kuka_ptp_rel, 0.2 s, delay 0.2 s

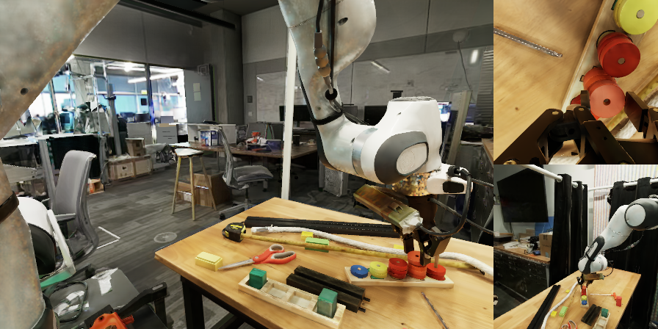R joints -8 42 -2 -106 7 163 11, 686 -131 66, 24 -3 -97, 45 89 8, 35. Camera 58 -301 387, 64 74 -20, 76 -65 -2

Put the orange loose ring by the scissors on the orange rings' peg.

PTP_REL {A1 0.37, A2 1.41, A3 -0.62, A4 3.73, A5 -0.42, A6 -5.45, A7 0.50}
GRIP(0.0)
